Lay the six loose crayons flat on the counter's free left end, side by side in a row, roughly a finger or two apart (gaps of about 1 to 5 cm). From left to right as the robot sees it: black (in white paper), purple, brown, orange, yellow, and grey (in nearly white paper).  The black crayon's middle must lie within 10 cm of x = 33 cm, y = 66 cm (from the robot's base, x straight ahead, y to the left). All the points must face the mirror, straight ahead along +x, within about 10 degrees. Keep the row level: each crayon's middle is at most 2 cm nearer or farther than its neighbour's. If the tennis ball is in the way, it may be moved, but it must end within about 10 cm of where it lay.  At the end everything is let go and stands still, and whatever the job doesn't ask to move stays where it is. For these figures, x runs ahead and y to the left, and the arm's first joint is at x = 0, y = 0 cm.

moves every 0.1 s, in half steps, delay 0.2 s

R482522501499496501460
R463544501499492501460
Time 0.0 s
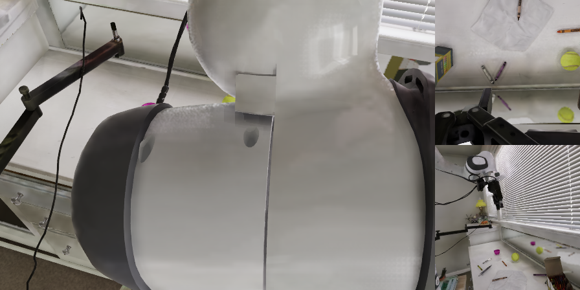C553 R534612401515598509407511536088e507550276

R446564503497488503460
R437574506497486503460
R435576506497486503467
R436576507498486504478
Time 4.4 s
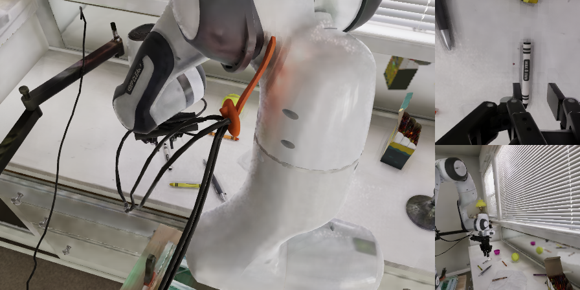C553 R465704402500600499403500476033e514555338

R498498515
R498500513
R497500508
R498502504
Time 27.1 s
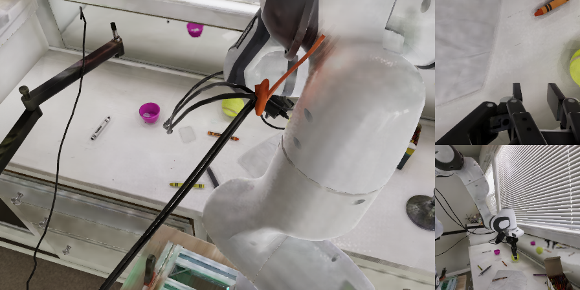C553 R532696427493598516427484566033e536554332

R581512518496504490500
R581516521496504490500
R580522522496504490500
R578530526496504493500
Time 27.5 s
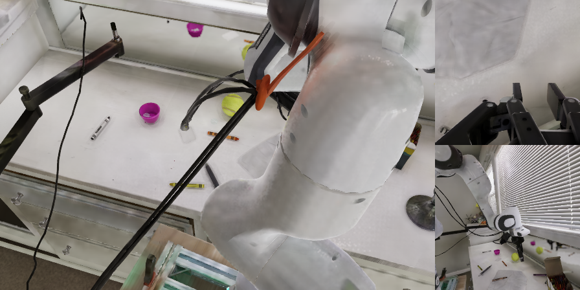C553 R547695427502599515429491570033e538554332

R549532523
R543536526497502497500
R539538524
R539538524497500497500
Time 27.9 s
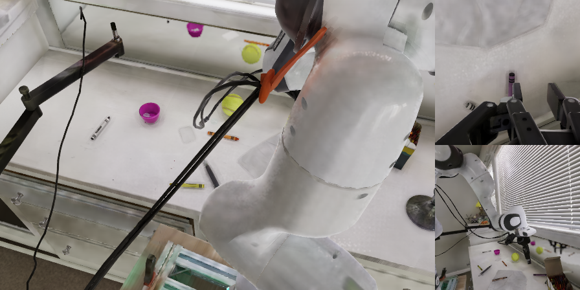C553 R560695428509599513432496573033e540555333

R525536521
R520536522497498500500
R513534520
R513534520497498500500
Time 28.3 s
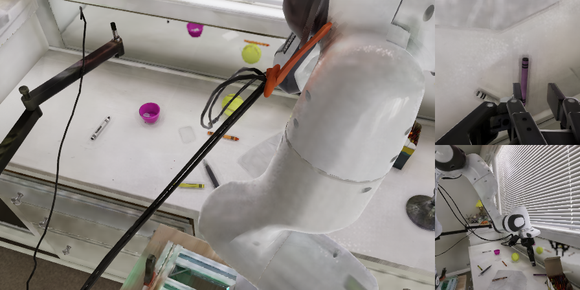C553 R567697430512598513434499575033e542557336

R512534519
R511534517
R508534517499496501500
R509534516
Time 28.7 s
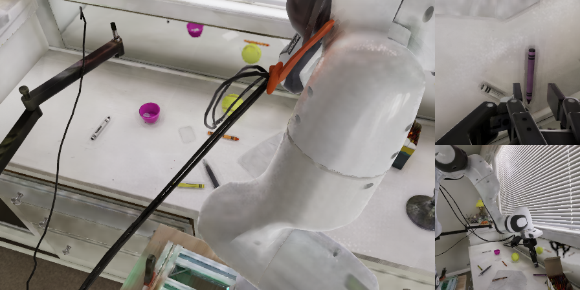C553 R571698431514598512435500576033e544558337

R509534516497496500500
R501532516
R495530515
R490530512498496504500
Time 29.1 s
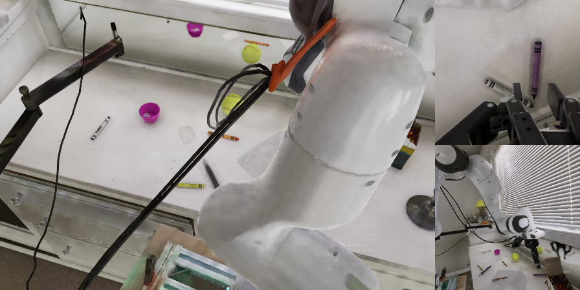C553 R574698431515598512435501576033e544559338

R490528512498494504500
R490528509498494504500
R490528509498494504500
R490526509498494504500
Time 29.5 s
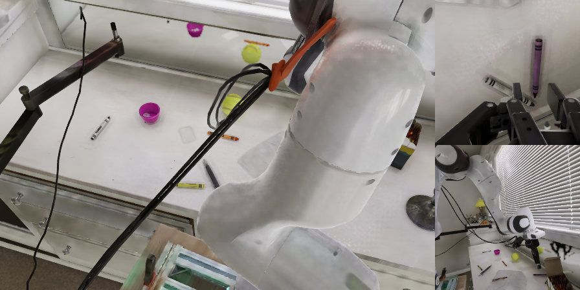C553 R574699432516598511436501577033e545560339

R493520510
R497510508
R498502507
R498496504
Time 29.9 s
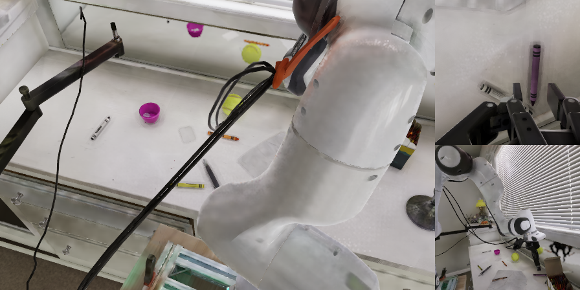C553 R573702432514598510435502576033e546561341

R499494501
R499494499
R499496496
R500496497
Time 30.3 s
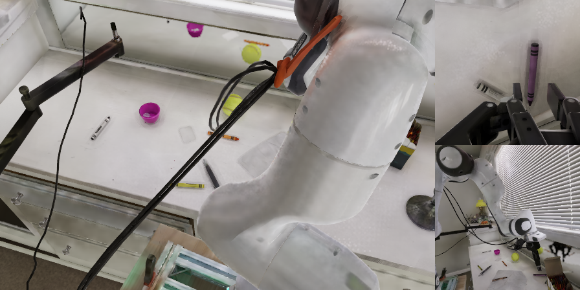C553 R573703433514598510434501575033e547562342

R502496496
R500496494
R500496494
R500498494
R497498494
R497498494
R497498494
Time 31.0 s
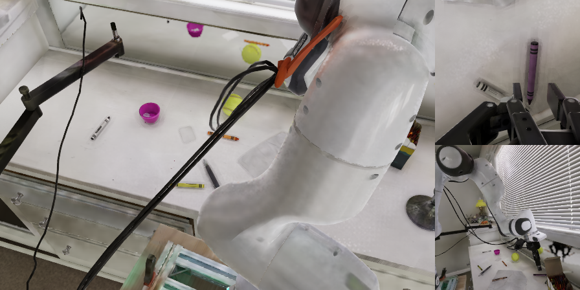C553 R573703434514598511434501575033e547562341

R497498494
R499498496
hold
hold
hold
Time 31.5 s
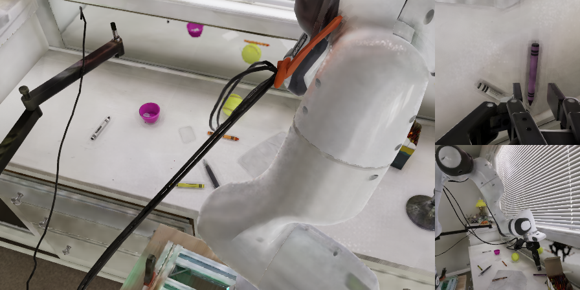C553 R573702433514598511434501575033e547562341

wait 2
R501518510
R505536520
R506552522
R510566523
R513564523
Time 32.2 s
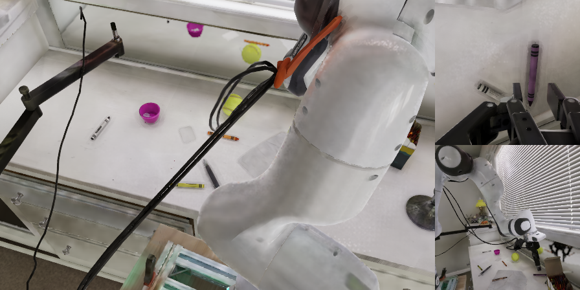C553 R573703433513598511434500575033e547562342

R513556526
R513540526
R510528526
R510520523
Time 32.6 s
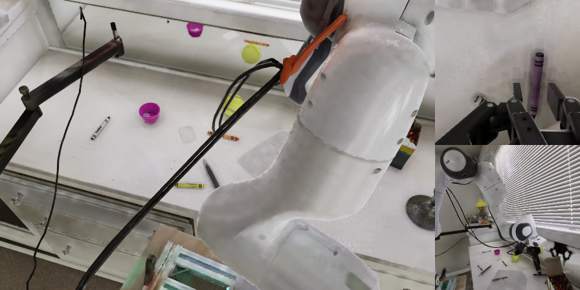C553 R573710433512599511433499574033e549565345

R509516522
R510516520
R510518520
R508518517499502496467
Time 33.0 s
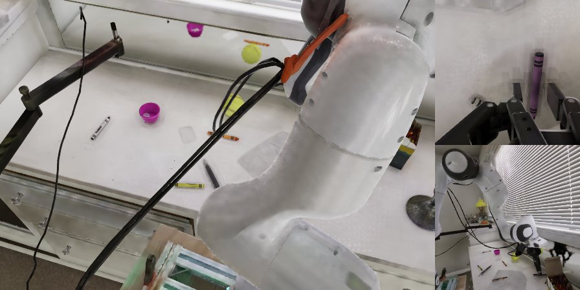C553 R573711434512599511433499574033e550566346

R504514513500502497467
R503510506499502499471
R501502501500500500481
R501482499500500500491
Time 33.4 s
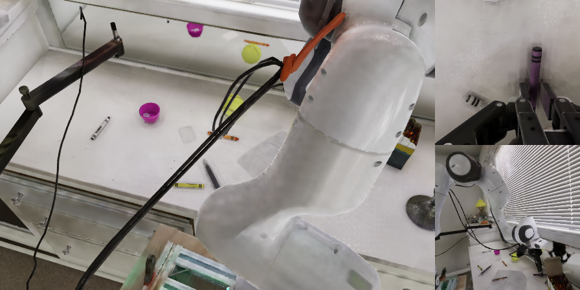C553 R574713436514598511434501575014e550568348

R500468494500500500492
R498448491500500500492
R493428487499500501492
R491436481
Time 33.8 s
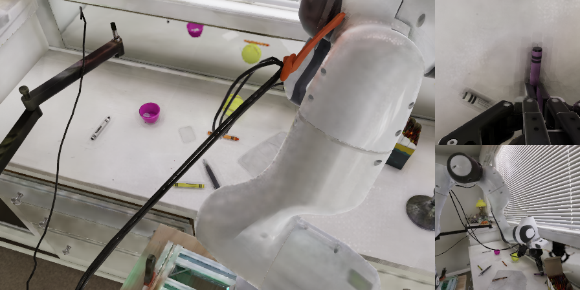C553 R574712437514598512434501575008e550568348

R490450477
R490468471
R490482468494498503492
R489488467496496504492
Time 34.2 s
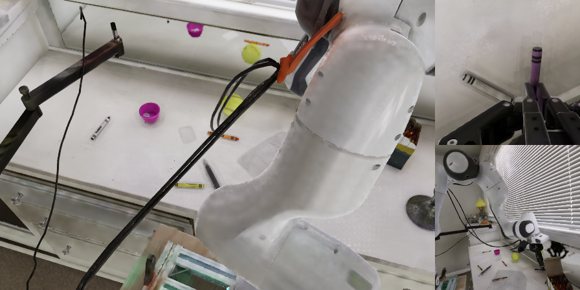C553 R575706439515598513435500576008e548566346

R489488467496496504492
R491486473
R495486480
R496490490
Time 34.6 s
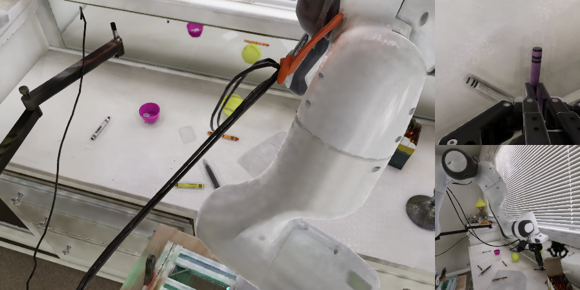C553 R574705437514598512434500575008e548565345

R497494497
hold
R500504503
R501504504
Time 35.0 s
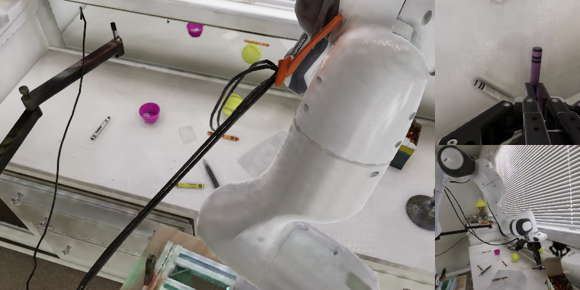C553 R573703435514598511433501575008e547563343

R501504504
R503504506
R503504506
R503504506
R503504506
R503504506
R473504500501498504493
R444504495502496509493
R415502491502492511493
R402500484504490513493
R399494479505490514493
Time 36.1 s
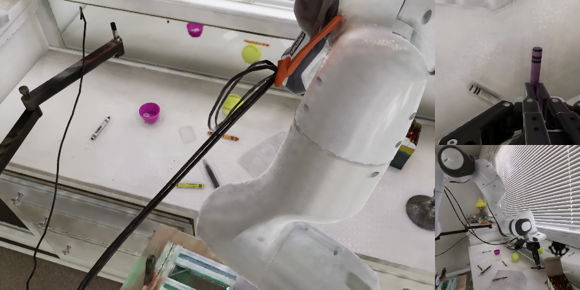C553 R570704435512599511433500574008e547563343

R402488473507490513493
R407484469508490512493
R408482468508490512493
R408482465508490512493
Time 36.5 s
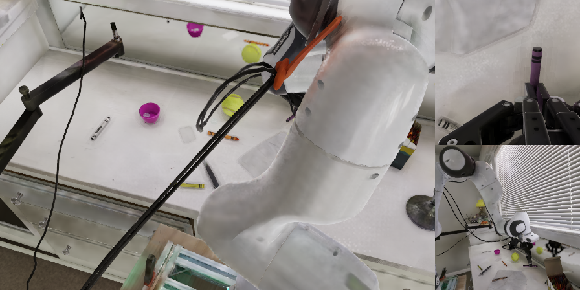C553 R554705434503599512430494571008e545562342

R408482465508490512493
R410484463509490510493
R412484464508490509493
R414484462508490509493
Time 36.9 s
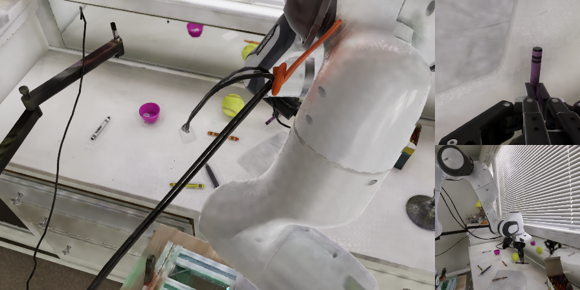C553 R539704431494599514427486567008e543559340

R414482462508490509493
R415482461509490510493
R418484458509490510493
R421484458510490507493
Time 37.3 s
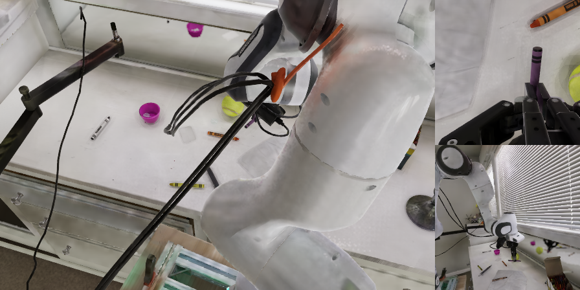C553 R524704427486598516425479563008e541558338

R423486457510492505493
R422486460510492502493
R421486458511492500493
R422486463511492498493
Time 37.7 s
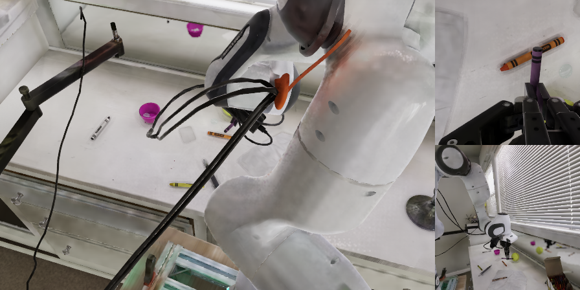C553 R509702422478596517423472558008e540557336

R424488464511494498493
R421488470511494498493
R416488474511496498493
R412488481511496498493
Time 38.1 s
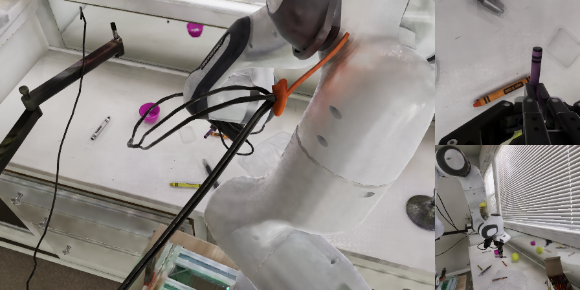C553 R496702417475595520421468552008e537556336

R410488485511498498493
R413490490511498498493
R414490495511498498493
R414490500513498499493
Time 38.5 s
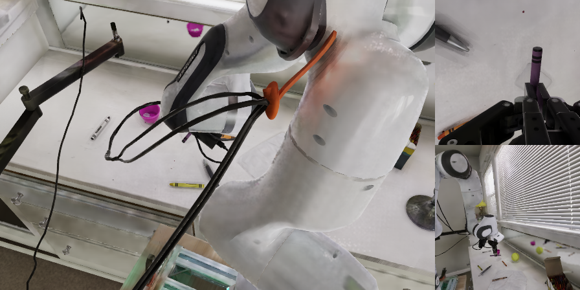C553 R481701414472593522419465547008e532556338

R412488507513498499493
R409488516511498500493
R406488521513498502493
R404490526511498503493
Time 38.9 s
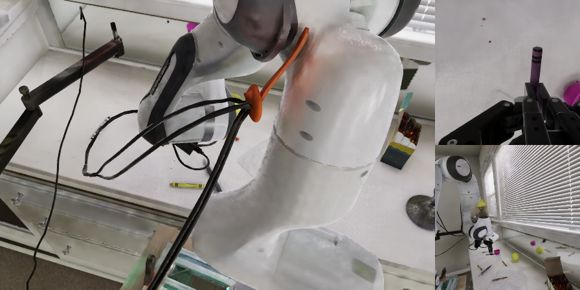C553 R467702412471593524417463542008e523557341

R403494527511498503493
R400500530510500505493
R398506531511500506493
R397514532510502507493
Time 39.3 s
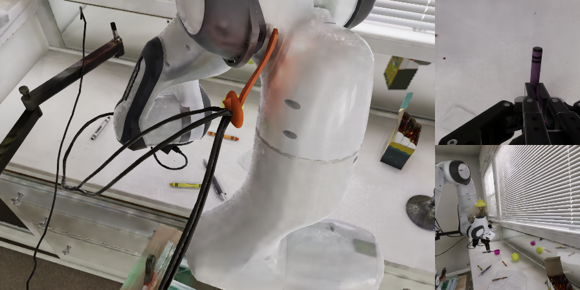C553 R454700414470591528415461537008e514558342

R398520534508504509493
R406528537507506507493
R418532537507506507493
R432530535505506506493
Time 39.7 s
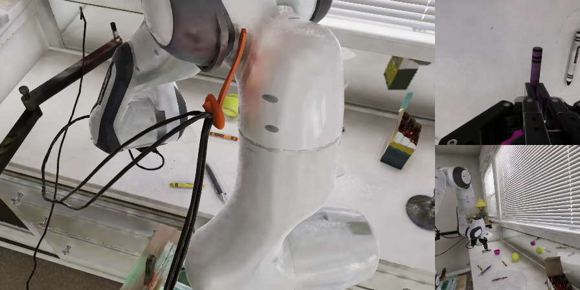C553 R439701416467590530416458534008e505561345

R446532533505506506493
R457530534504506504493
R465526530506504503493
R472520526506504503493
